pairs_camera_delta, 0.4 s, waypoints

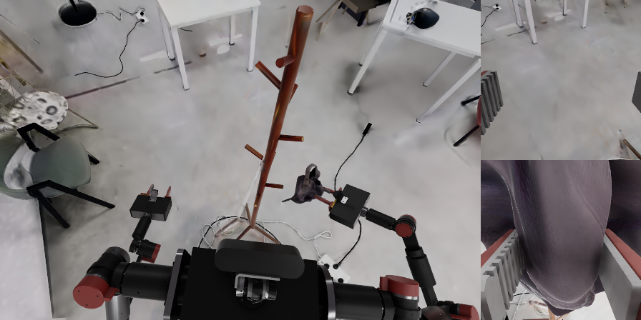R 312 129 1009, -76 -33 56, 60 -70 39, 37. L -353 126 1152, 8 -60 80, 99 11 -1, 70. Camera 2012, 3 -49 -87

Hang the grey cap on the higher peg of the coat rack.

R: position x=-2 y=-60 z=-105 rotation rx=+0.8 ry=-0.1 rz=-0.2 grip=-11 | L: rotation rx=+0.0 ry=+0.0 rz=+0.1
